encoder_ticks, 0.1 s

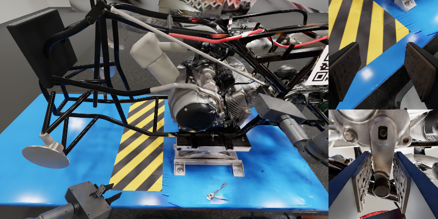R joints 94 -62 -101 -125 -28 51 -88, 603 -408 487, 100 -5 -1, 5 95 30, 21. L joints 123 103 -56 -115 -4 31 14, 334 209 172, 55 -50 -67, -67 -74 1, 46. Torso joints 13. Base. Camera 83 0 863, 74 -1 -68, -1 -100 0
3116,1345,901,631,1732,2624,1044,21,3443,3220,1413,741,2005,2399,2213,46,13,0,0,2048

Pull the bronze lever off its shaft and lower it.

3100,1332,892,611,1714,2648,1041,0,3443,3220,1413,741,2005,2399,2213,46,13,0,0,2048
